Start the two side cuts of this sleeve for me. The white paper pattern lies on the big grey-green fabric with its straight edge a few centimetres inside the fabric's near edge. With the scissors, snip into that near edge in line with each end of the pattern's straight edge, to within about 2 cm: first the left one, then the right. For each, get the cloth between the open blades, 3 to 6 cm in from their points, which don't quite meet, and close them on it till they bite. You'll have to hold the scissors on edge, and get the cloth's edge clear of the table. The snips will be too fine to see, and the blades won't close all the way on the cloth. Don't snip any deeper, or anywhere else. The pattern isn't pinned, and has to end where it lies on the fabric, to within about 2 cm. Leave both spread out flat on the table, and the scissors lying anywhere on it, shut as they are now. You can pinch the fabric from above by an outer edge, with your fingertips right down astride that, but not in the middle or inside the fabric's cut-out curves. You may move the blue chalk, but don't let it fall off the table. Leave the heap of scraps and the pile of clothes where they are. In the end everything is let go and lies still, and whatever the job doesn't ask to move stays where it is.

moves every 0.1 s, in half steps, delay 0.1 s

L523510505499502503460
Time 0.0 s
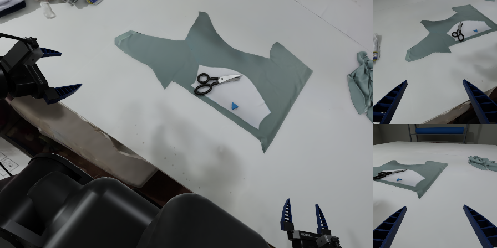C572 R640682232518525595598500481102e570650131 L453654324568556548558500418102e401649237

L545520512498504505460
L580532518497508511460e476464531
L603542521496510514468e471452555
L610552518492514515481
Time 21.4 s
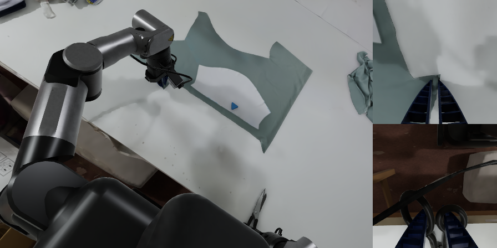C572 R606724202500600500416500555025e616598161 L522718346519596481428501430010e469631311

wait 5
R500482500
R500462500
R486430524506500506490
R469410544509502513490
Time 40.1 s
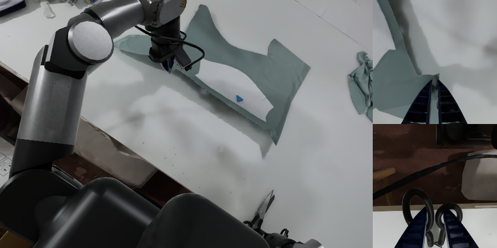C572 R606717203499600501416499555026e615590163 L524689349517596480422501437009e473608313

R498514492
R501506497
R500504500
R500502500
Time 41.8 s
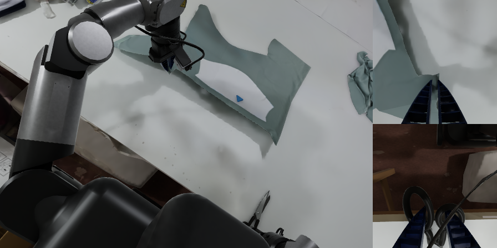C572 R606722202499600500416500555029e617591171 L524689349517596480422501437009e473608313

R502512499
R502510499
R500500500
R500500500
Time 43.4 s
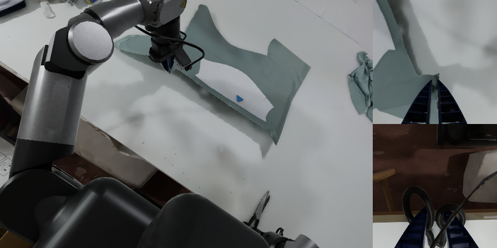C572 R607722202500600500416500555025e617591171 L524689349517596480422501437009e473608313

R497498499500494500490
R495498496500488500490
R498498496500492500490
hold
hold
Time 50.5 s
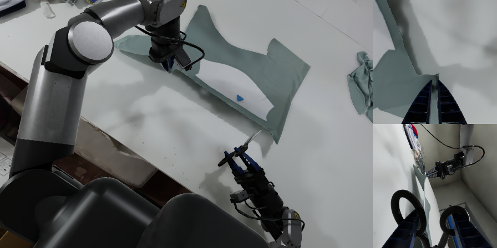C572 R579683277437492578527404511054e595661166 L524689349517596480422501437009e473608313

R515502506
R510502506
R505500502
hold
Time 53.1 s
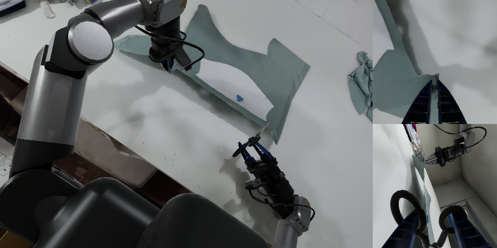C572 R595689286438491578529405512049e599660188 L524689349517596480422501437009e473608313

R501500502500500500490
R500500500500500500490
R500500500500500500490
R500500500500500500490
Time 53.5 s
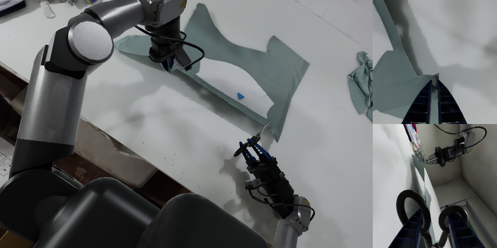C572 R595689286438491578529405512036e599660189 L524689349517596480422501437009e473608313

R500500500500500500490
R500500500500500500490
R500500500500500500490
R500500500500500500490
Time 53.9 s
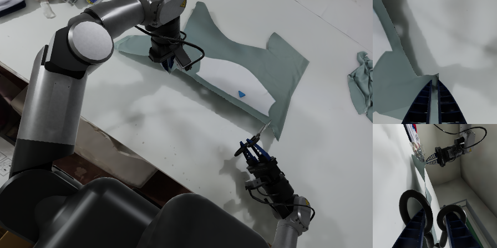C572 R595689286438491578529405512030e599660189 L524689349517596480422501437009e473608313

R500500500500500500490
R500500500500500500490
R500500500500500500490
R500500500500500500505
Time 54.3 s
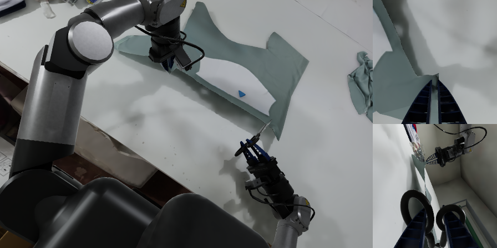C572 R595689286438491578529405512027e599660189 L524689349517596480422501437009e473608313

hold
hold
hold
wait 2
R500500500500500500526
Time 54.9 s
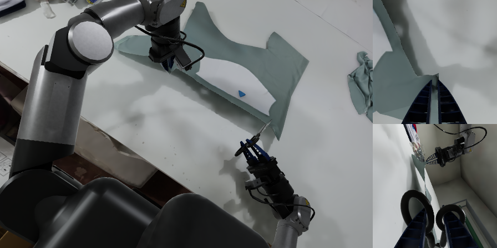C572 R595689286438491578529405512026e599660189 L524689349517596480422501437009e473608313

R500500500500500500526
R500500500500500500515
hold
hold
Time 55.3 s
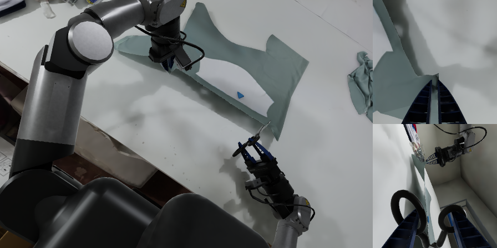C572 R595689286438491578529405512051e599660188 L524689349517596480422501437009e473608313

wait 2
R499500498
R498500496
R495502496 L500500500500502500491
R494502494
R496502493 L500500500500504500491
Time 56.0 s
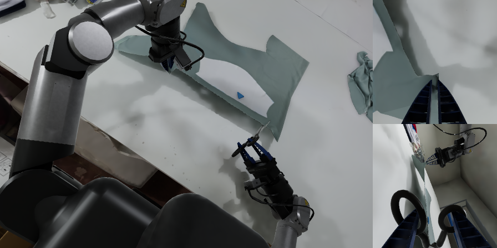C572 R594689286438491578529405512051e599661188 L524689349517596480422501437009e474608312

R497500495 L501500502500508500491
L503500501500508500491
L502500499500506500491
hold
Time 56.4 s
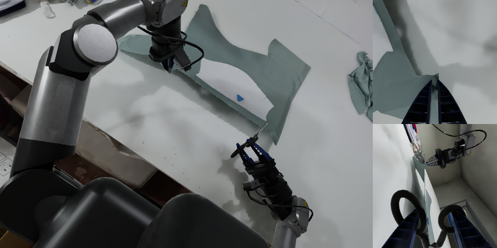C572 R593689285438491578529405512051e599661186 L524689350516596479420501441009e475609312

Re511490499 L500500500500504500491
Re511492499
R497504499
hold
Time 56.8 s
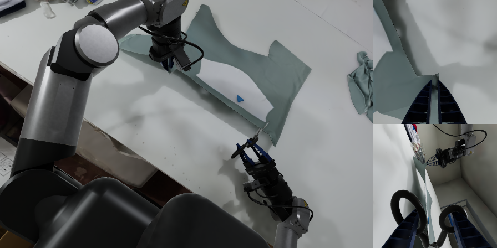C572 R593690285438492578528405512051e599660186 L524689350516597479419501442009e476609312

hold
hold
hold
hold
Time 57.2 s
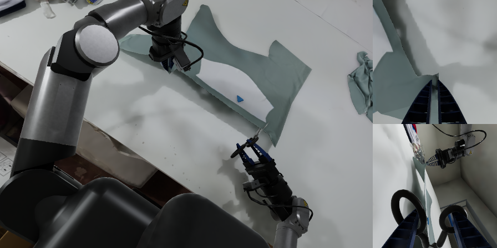C572 R593690285438491578529405512051e599660186 L524689349516596479418501442009e476610312

hold
R505502497
R509504495
R511506494
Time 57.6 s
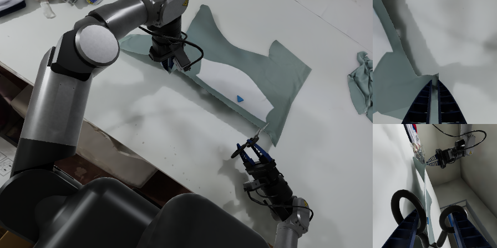C572 R594690285438491578529405512051e600660186 L524689349516596479418501442009e476610312

R509504495
R504502498
hold
hold
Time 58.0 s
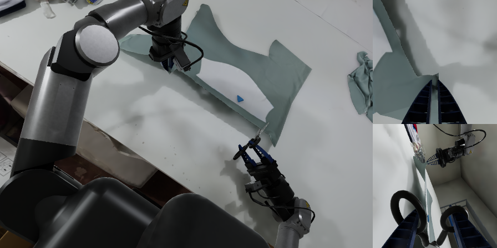C572 R595690284438491578528405512051e600660187 L524689349516596479418501442009e476610312

hold
R498502501499500503495
R500502500501500502495
R500500500500500500494
R500500500500500500494
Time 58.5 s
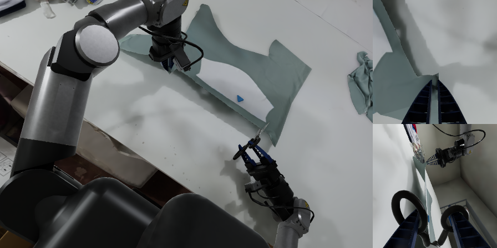C572 R595690284438491578529405512047e600660188 L524689349516596479418501442009e476610312

R499500498500500500494
R502502499498500501494
R502502499500500500494
R502500499500500500494
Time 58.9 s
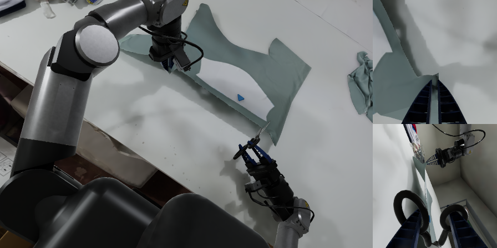C572 R595690284438491578529405512042e600660188 L524689350516596479418501442009e476610312

R501498502500500500494
R499498503500500500494
R500500500500500500494
R500500500500500500494
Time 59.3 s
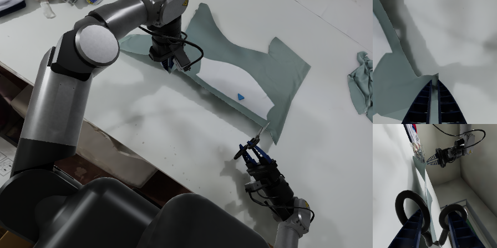C572 R595690284438491578529405512038e600660188 L524689350516596479418501442009e476610312

R500500500500500500507
hold
hold
hold
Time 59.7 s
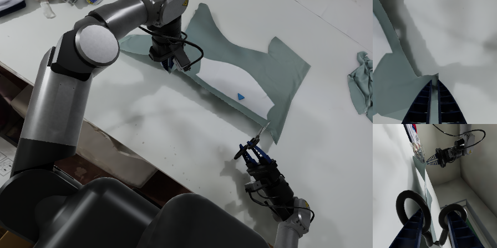C572 R595690284438491578529405512036e600660188 L524689349516596479418501442009e476610312

hold
hold
hold
R500500500500500500505
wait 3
R500500500500500500505
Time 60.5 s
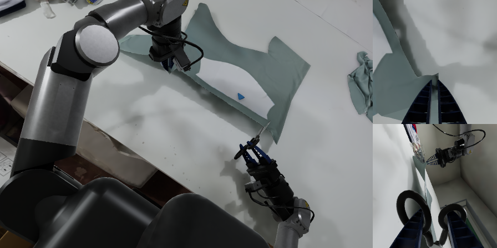C572 R595690284438491578529405512035e600660188 L524689349516596479418501442009e476610312

hold
hold
hold
hold
R500500500500500500490
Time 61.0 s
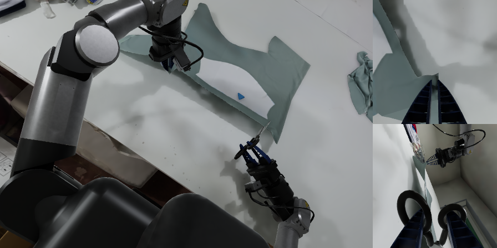C572 R595690284438491578529405512034e600660188 L524689349516596479418501442009e476610312

hold
R500500500500500500468
R500500500500500500470
R500500500500500500473
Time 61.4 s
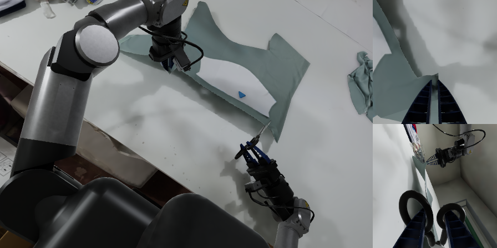C572 R595690284438491578529405512028e600660188 L524689349516596479418501442009e476610312

R500500500500500500474
R500500500500500500475
R500500500500500500476
R500500500500500500476
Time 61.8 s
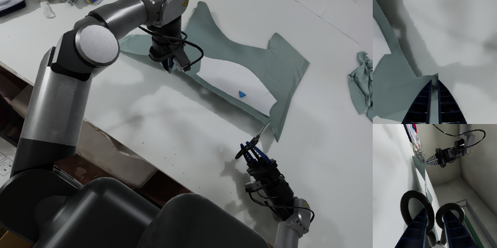C572 R595690284438491578529405512025e600660188 L524689349516596479418501442009e476610312

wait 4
R500500500500500500529
R500500500500500500529
R500500500500500500522
hold
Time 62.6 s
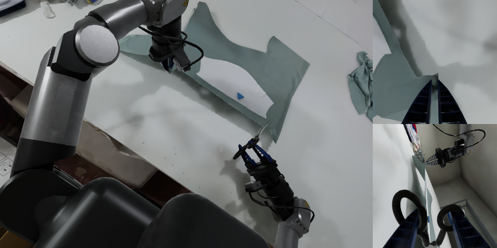C572 R595690284438491578529405512050e600660188 L524689349516596479418501442009e476610312

hold
hold
hold
R491496491
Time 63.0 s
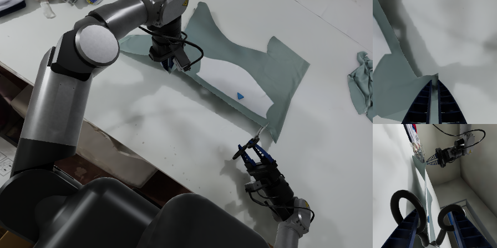C572 R595690284438491578529405512052e600660187 L524689349516596479418501442009e476610312

R482494485
R466488466
R452482453
R446480447
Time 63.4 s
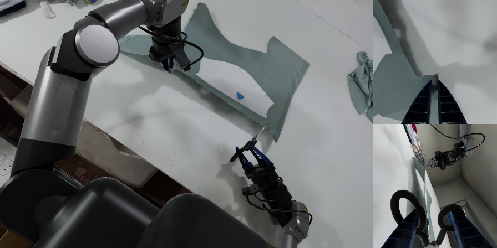C572 R590688281438491578529405512052e599660178 L524689349516596479418501442009e476610312

R451482452
R466486466
R479492477
R493496490
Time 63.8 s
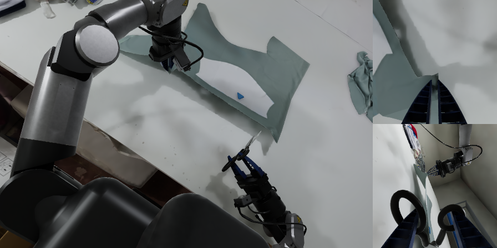C572 R582685273438491578529405512052e597659165 L524689349516596479418501442009e476610312

R497498495
hold
hold
hold
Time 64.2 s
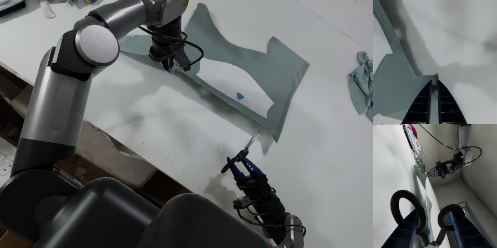C572 R581685272438491578529405512052e596659164 L524689349516596479418501442009e476610312

hold
R500500500500500500460 L500502500
R500500500500500500460 L500504500
R500500500500500500462 L499508498
R500500500500500500476 L497510499
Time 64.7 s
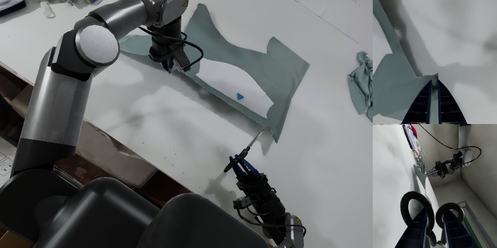C572 R581685272438491578529405512025e596658163 L524689349516596479418501443009e476610312

R499502498493500495477 L496516497
R499504494485500490477 L495518498
R495506487473500480490 L494522497
R492508481463502474490 L494526497
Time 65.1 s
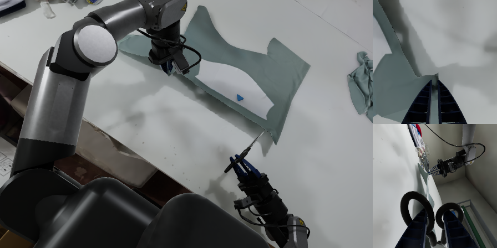C572 R582685271439501579524405520025e599653160 L524692348516596479418501443009e475611312

R490506478460500472490 L494530497
R488508474459500470490 L494530497
R489506476460500469490 L494532497
R488506477460498469490 L493532495
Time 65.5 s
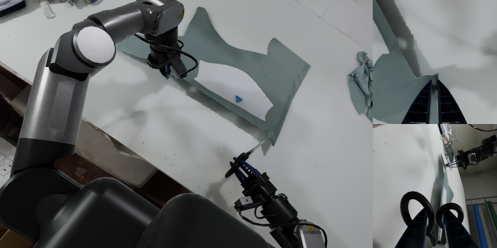C572 R582687268445536575507412547025e609632154 L523698347516596479418501443009e473613313

R491508480460498469490 L494534497
R490506482464496472490 L495534496
R495500491478498480490 L496522497
R499504494477500478490 L497522499
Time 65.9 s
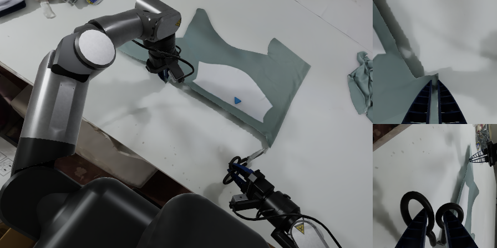C572 R580690263454565561493429570025e617609161 L522704346516596479418501442009e473616313

R500518487465500473490 L497528499
R497528486459500466490 L496534497
R497532490458500464490 L497532499
R498536492458500464490e514566593 L497530499
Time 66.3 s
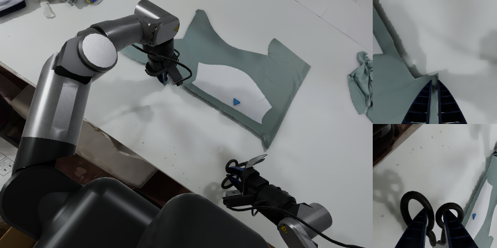C572 R580695259465582546485447584025e619606168 L522709346516596479418501443009e473618313

R491532496463498470490e506570604 L497526499
R490536494462500473490 L500522500
R492538493461500471490 L500520500
R492552498472498479490 L500518500
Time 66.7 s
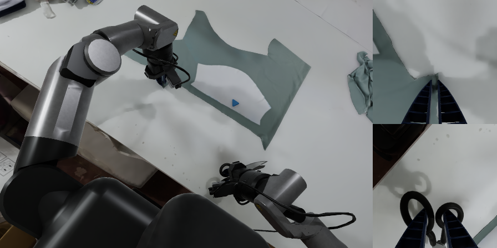C572 R580704254490599512478486596025e620620190 L521715346515597479418500443009e475622312

R496568500481498485490e478524576 L500514500
R501560497489500492490e486506546 L503508501
R504540503 L503506501
R504522503
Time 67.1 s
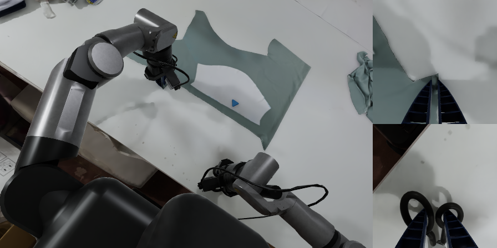C572 R579716254499600501476499597025e617625204 L521717346515597479418500443009e476624311

R501512502
R501506502e500484512
R501504502e500482512
R506500503
